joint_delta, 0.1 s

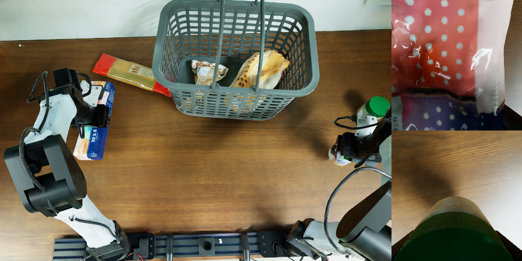R joints -37 89 60 -51 -6 -22, 248 -419 91, 21 -2 -98, -21 -98 -2, 66. L joints 15 111 78 -47 4 19, 382 347 59, 19 -4 -98, -3 -100 3, 73. Camera 23 24 894, 36 0 -93, -2 -100 -1

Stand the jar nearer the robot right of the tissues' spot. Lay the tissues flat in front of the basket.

R500485510499500500459 L501475518497501501460
